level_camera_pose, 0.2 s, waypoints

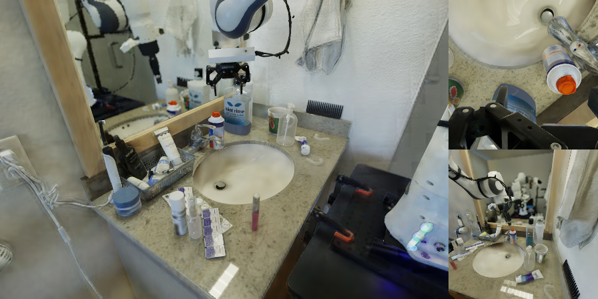R 12 253 825, 3 99 15, -100 4 -5, 88. Camera 489, -1 50 86, 100 1 0
R503563456503599515400504495088

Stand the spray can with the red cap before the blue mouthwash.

R497567461502599516400502502088
